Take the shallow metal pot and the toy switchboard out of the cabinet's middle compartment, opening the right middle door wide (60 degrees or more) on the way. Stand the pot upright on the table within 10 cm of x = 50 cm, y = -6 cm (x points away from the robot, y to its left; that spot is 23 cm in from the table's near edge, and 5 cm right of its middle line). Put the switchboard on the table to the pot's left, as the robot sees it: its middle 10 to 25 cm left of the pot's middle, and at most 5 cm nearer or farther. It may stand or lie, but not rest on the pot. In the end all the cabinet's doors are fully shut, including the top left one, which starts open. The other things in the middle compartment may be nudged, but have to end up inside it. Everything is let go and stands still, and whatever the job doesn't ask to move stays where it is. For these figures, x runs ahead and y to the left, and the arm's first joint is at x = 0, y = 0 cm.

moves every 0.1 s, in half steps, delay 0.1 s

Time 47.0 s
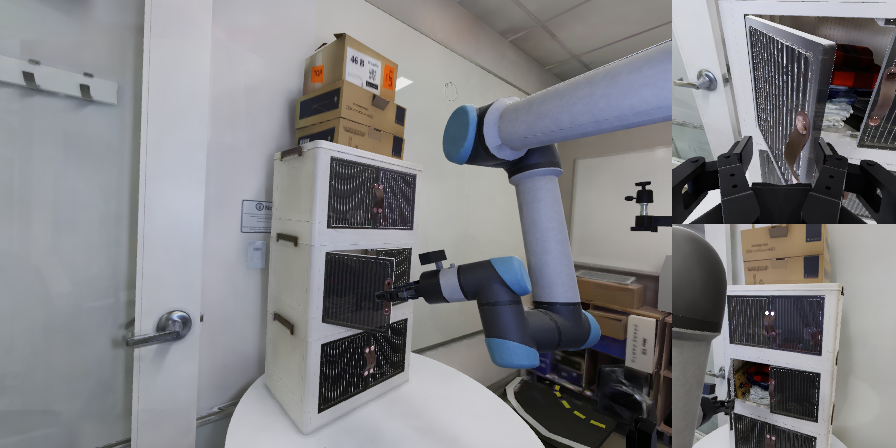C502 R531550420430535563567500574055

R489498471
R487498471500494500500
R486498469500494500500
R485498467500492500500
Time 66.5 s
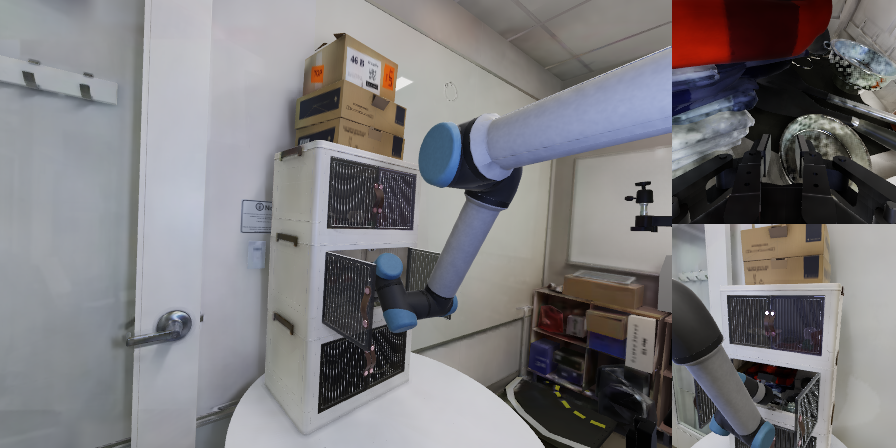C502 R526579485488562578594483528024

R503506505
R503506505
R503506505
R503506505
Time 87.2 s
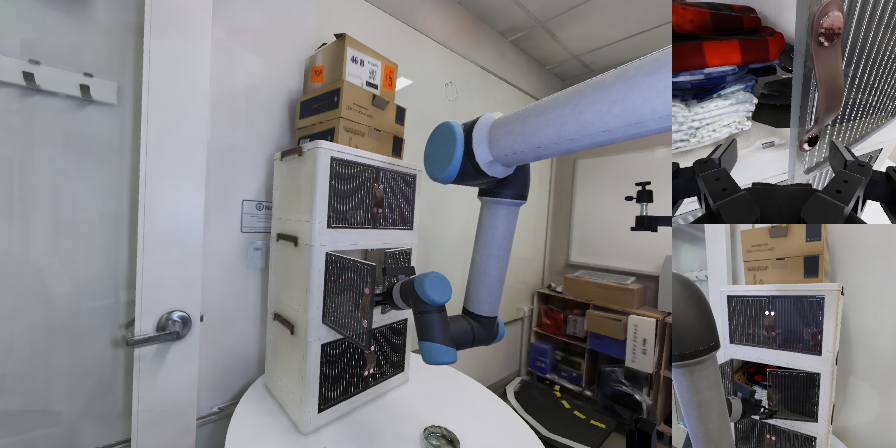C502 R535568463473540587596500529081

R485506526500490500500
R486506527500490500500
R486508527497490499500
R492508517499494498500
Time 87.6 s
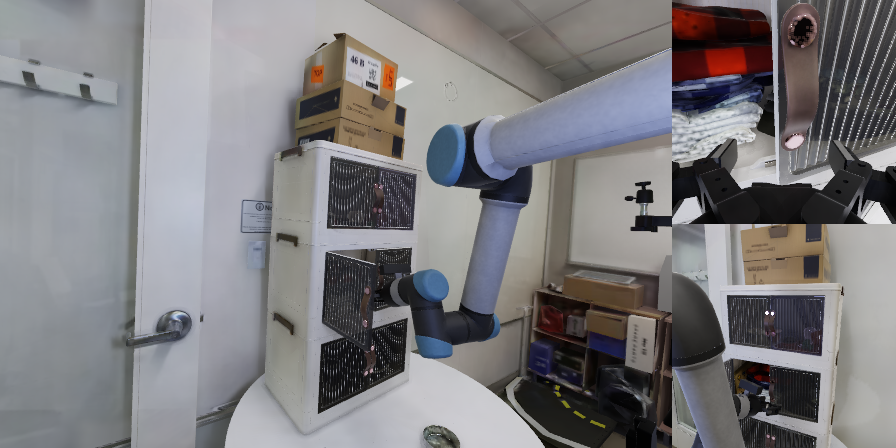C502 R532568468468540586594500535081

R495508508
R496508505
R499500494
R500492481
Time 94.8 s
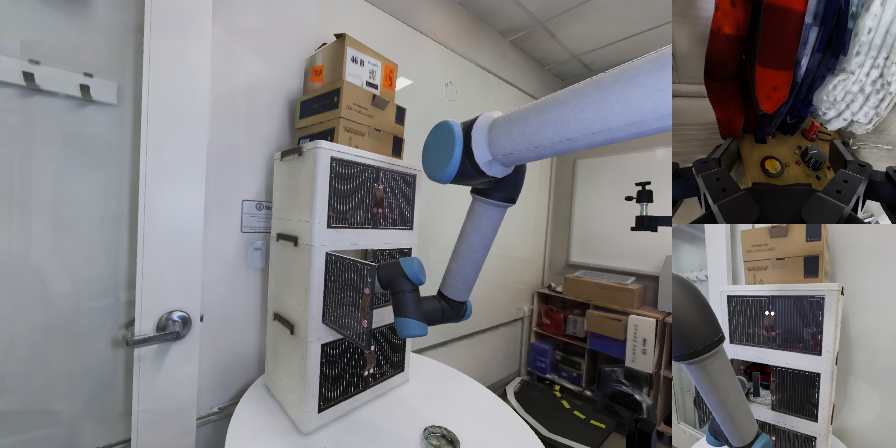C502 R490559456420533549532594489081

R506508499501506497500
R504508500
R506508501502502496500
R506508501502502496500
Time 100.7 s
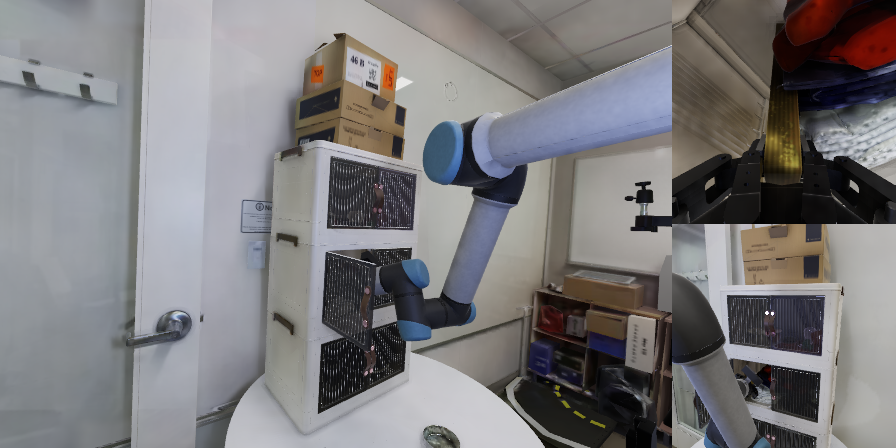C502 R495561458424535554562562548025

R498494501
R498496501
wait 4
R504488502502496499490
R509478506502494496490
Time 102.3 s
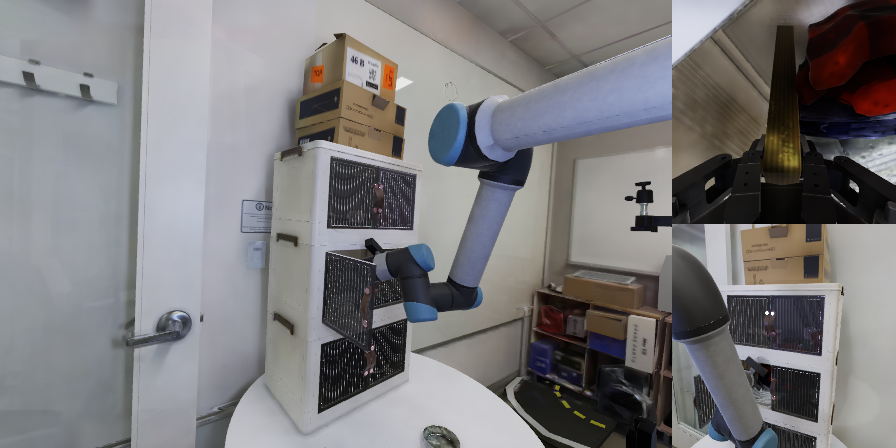C502 R498551460421536550561556556025

R517482504506494494490
R522484501506494491490
R528478499510494489490
R529478501510494489490
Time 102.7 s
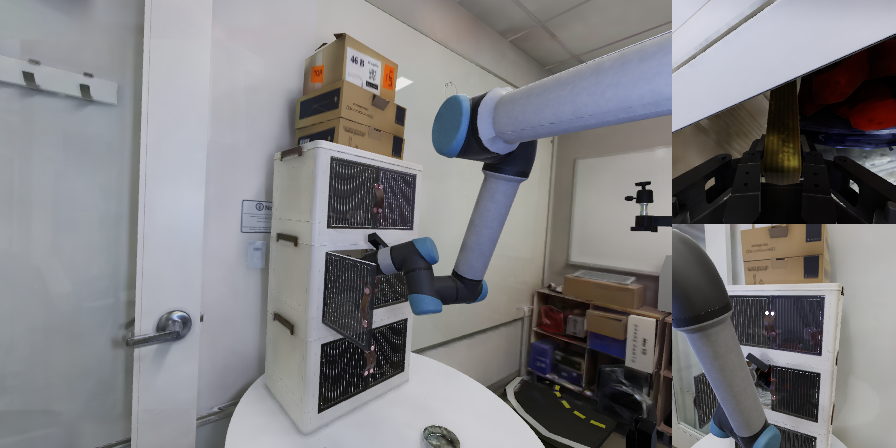C502 R501547460420537548561551561025

R524482501508494490490
R515490502504496495490
R508498502
R504500502
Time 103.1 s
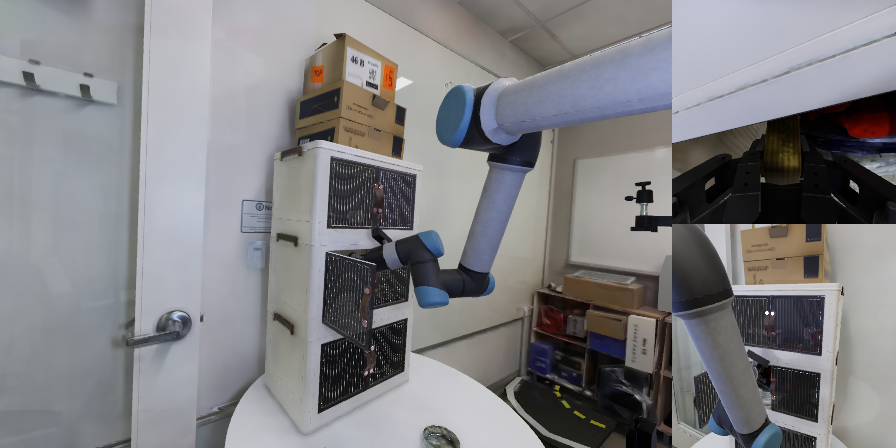C502 R504544460421538547561545565025

R504502502
R506502501
hold
hold
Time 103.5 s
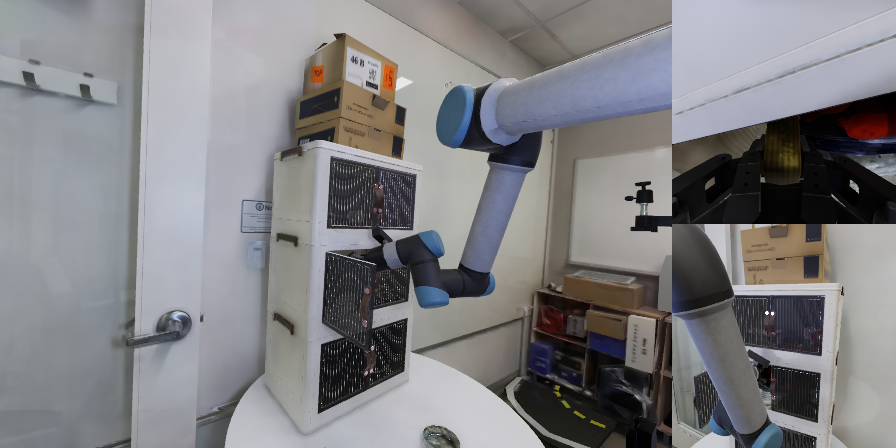C502 R504545460421538547561546565025

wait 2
R509500492
R516500483
R523500476
R523498476
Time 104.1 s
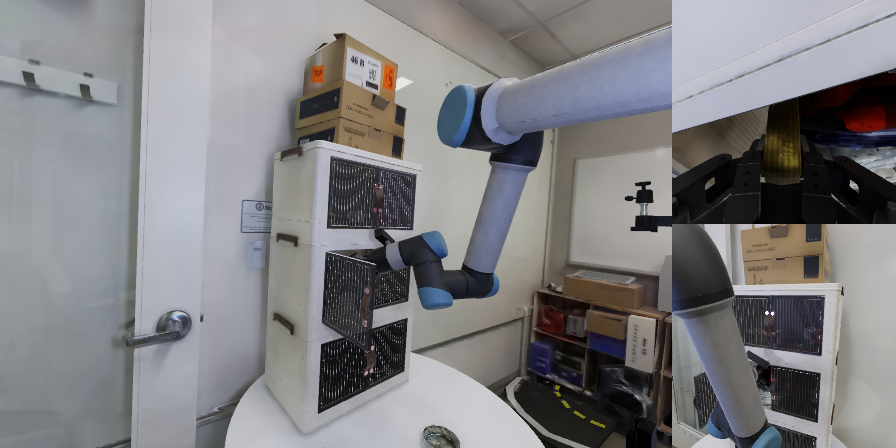C502 R506545458421538547561546565025

R524498478
R524496478
R524496478
R520496479
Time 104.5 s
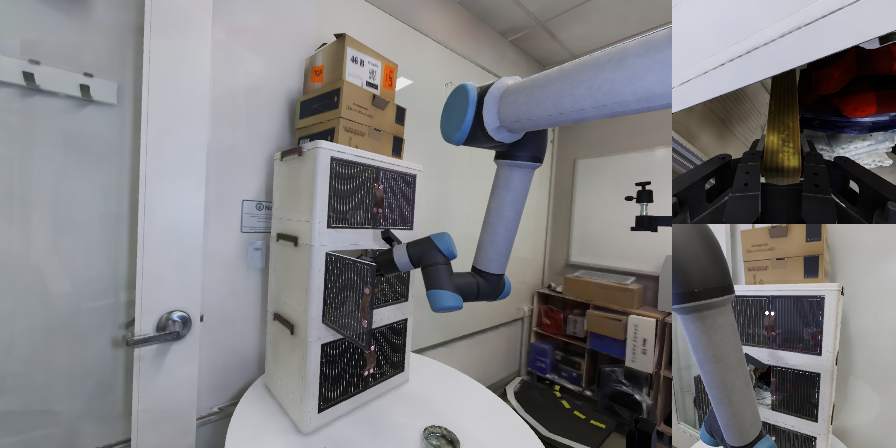C502 R511545454421538547561546565025

R520496479
R520496479
R524496478
R524496478
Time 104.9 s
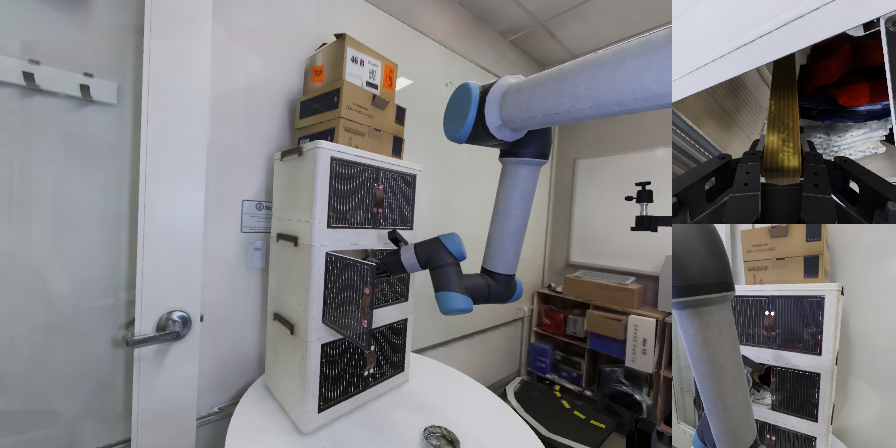C502 R515545450421538547561546565025

R523496476
R521496477
R521496477
R521496480
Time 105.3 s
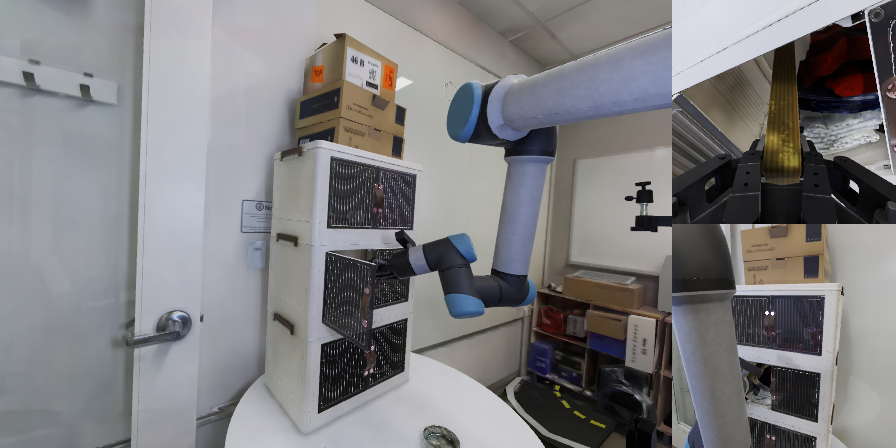C502 R519545446421538547561546565025

R521496477
R521496477
R523496476
R524496478
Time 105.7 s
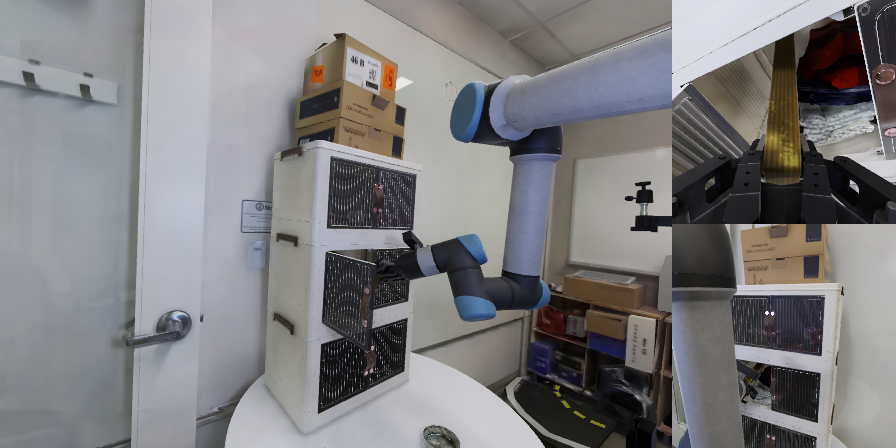C502 R523545442421538547561546565025

R523498476
R523498476
R521498477
R521498480502502499490
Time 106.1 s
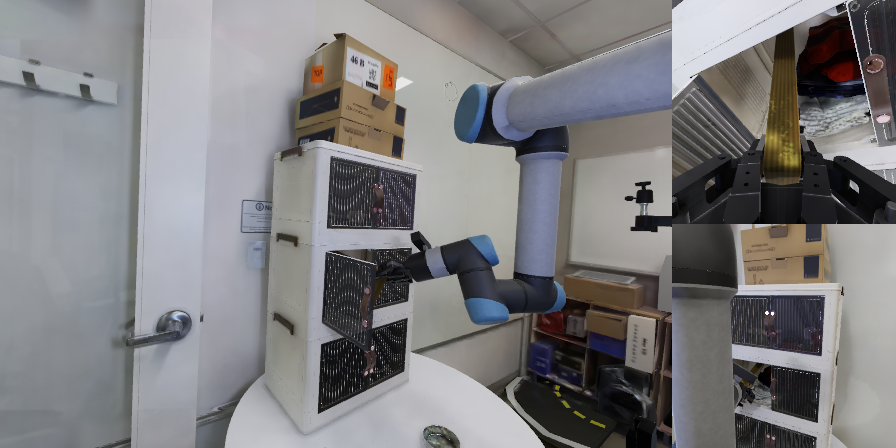C502 R527545438421538548561546565025

R520496479
R521496477
R523498476
R524498478
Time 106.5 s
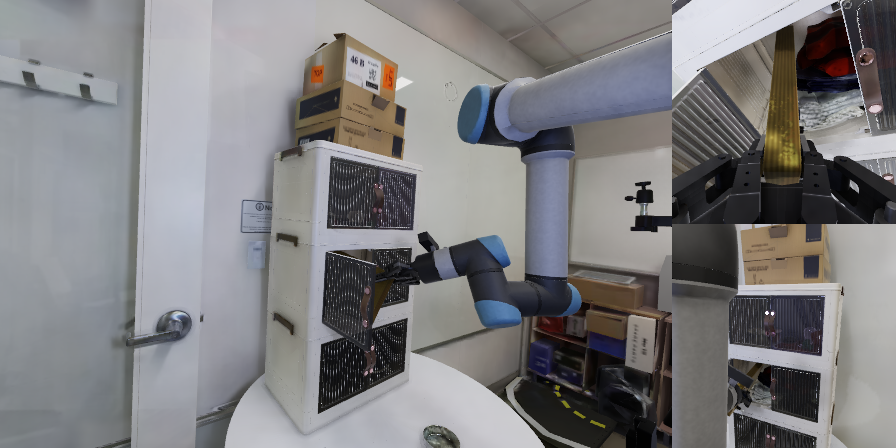C502 R531545434421538549562545565025

R525498475
R525500475
R524500474
R521502477
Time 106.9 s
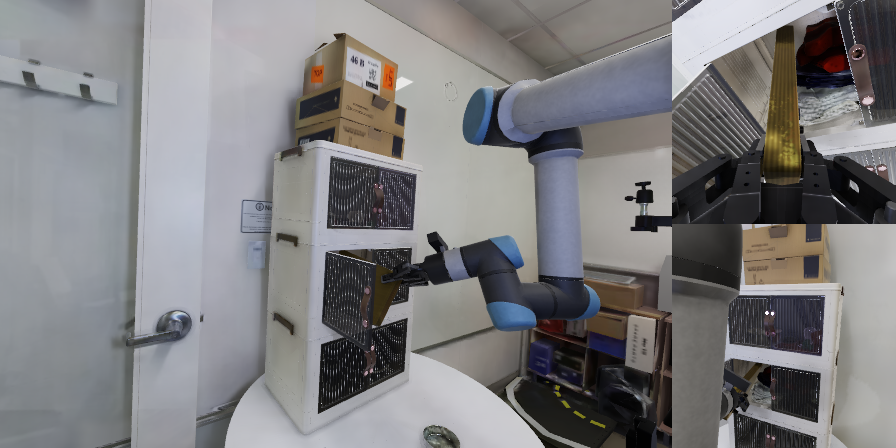C502 R536544430421538549562545565025

R520502476501502497490
R522504475501504497490
R524504474501506497490
R525502475500506500490
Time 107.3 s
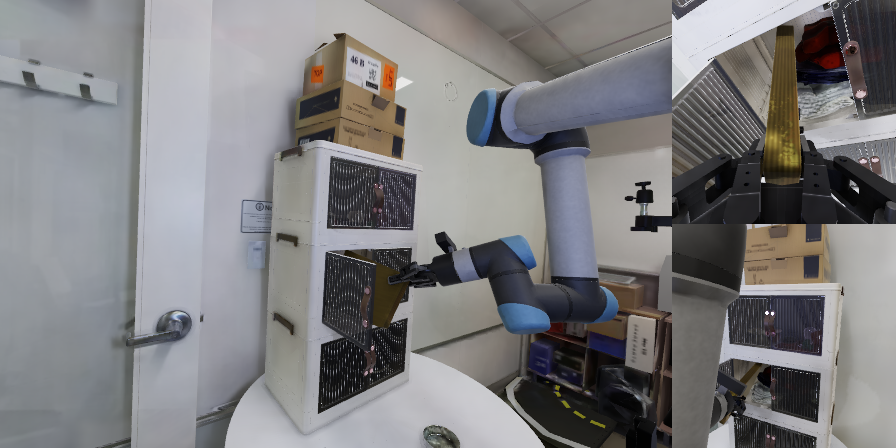C502 R540544426423539550563543564025

R524502474500506500490
R524504474499506498490
R524504474500514496490
R524502474501522494490
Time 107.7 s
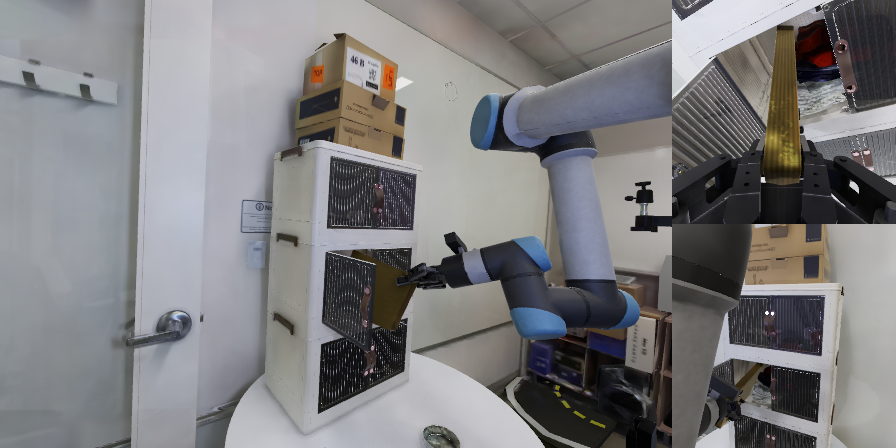C502 R544543423425539554566543562025

R522502475503524493490
R520502476502526492490
R519502477502528492490
R516502476503528493490
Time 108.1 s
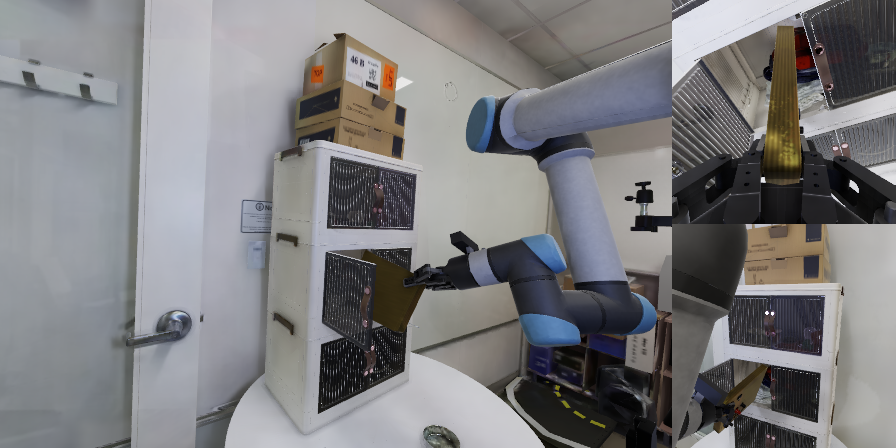C502 R548543419436541566577538551024

R514502477503524493490
R512502478501522494490
R514502480500522493490
R510502482501520494490
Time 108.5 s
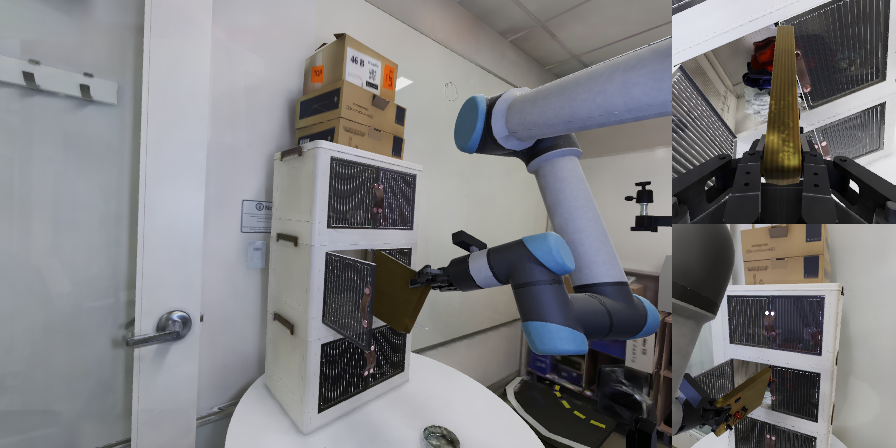C502 R552542417450541576586534539025

R510502482501518494490
R508502483502516496490
R508504483501514497490
R508504486501512497490
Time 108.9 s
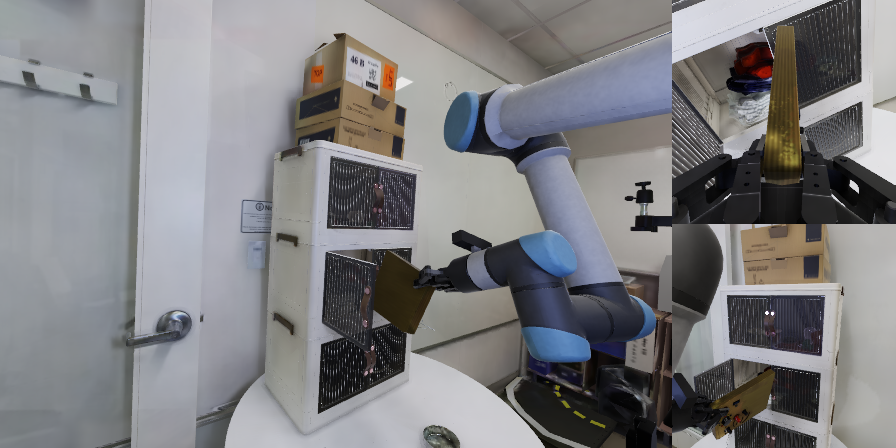C502 R554542415460542582591530529025

R506502487501510497490
R506502487500510496490
R504502488501508497490
R504502488501508497490
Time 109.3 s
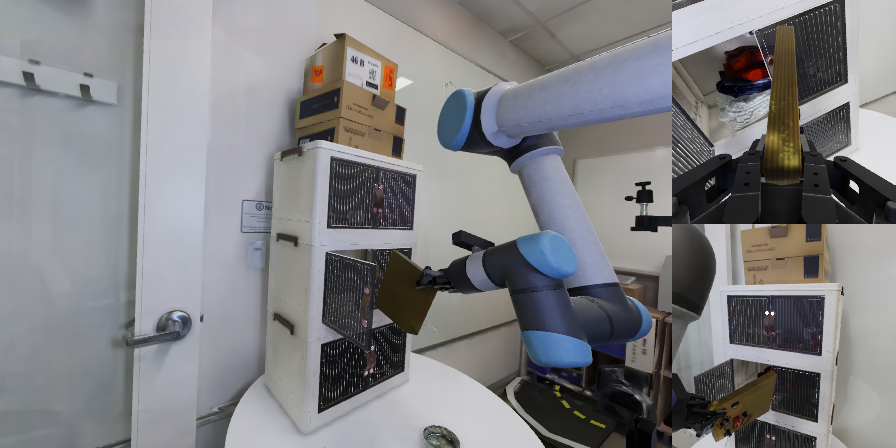C502 R555542413467542585593528523025

R504502491501508497490
R503502489499508498490
R502502492499506498490
R502500492500504500490
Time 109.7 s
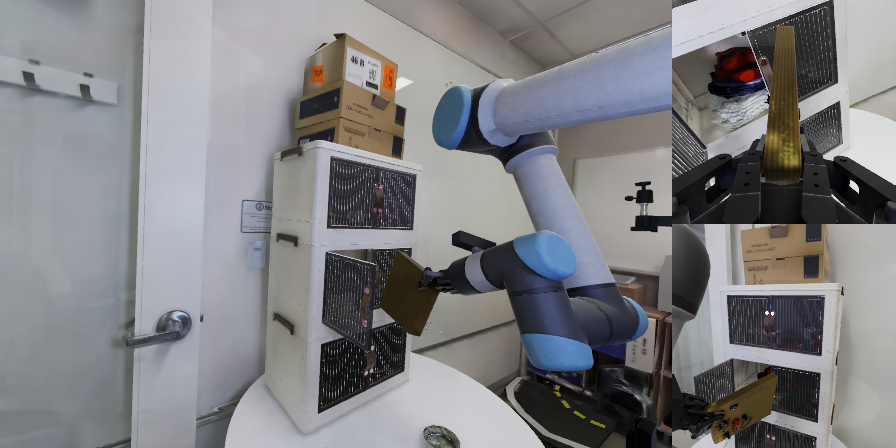C502 R556542412472542586595527518025

R503500493502504499490
R502500492502506499490
R502500492501506497490
R502502492501506497490
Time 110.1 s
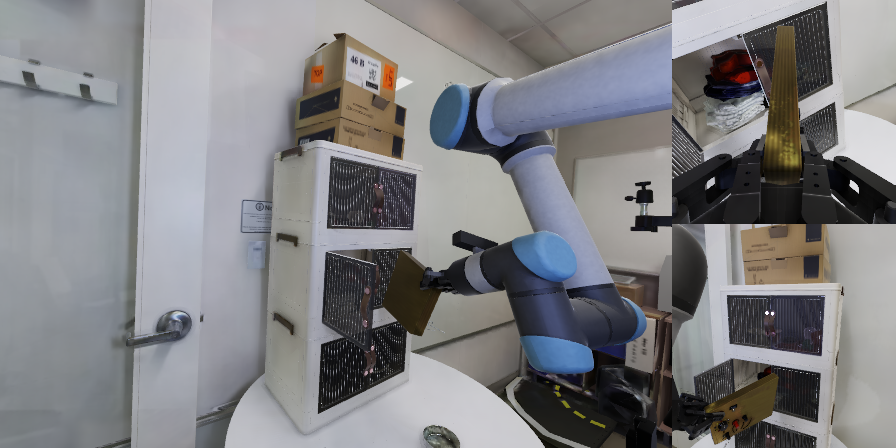C502 R557542412475541587595526515025

R503500493501506497490
R500500493499506498490
R502500492499506498490
R500500493500506500490
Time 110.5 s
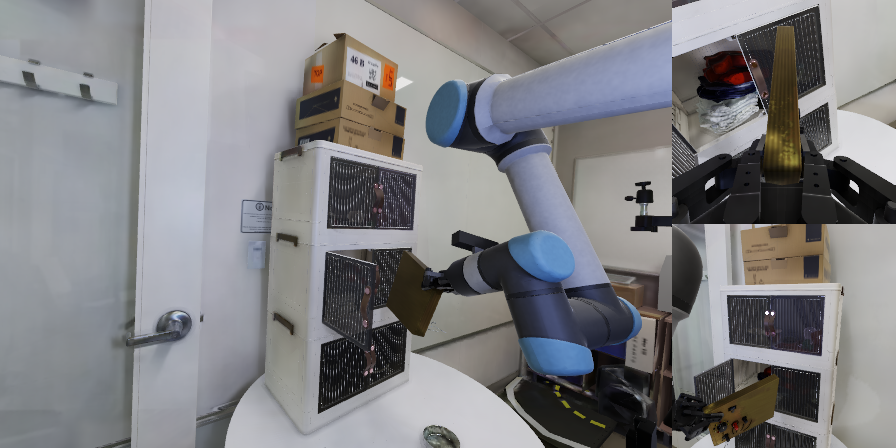C502 R558542411479542588596525511025

R501500494
R500502496
R500502496
R498502497
